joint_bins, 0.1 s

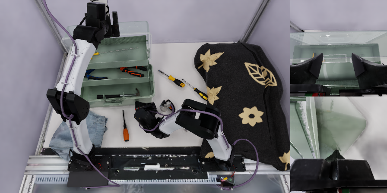R joints 65 120 51 39 52 101, 302 84 61, 94 16 -31, -26 -27 -93, 0. L joints -15 112 127 -45 -16 -8, 523 215 351, 87 5 -48, 5 -100 0, 79. Camera -175 10 948, 50 4 -86, 1 -100 -4

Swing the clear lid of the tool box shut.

128 128 128 128 128 128 0 128 129 129 127 128 128 238
